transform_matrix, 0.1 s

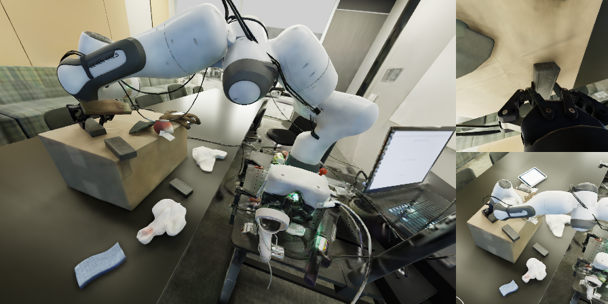R 851 181 291, 46 2 -89, 30 94 17, 53. Camera 196 563 595, 17 -83 -53, -95 -29 15
matrix: -0.838 0.301 0.456 0.851 0.347 0.938 0.018 0.181 -0.422 0.174 -0.890 0.291; gripper: 0.053

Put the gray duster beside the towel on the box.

matrix: -0.845 0.295 0.446 0.856 0.355 0.933 0.055 0.180 -0.400 0.205 -0.893 0.284; gripper: 0.013
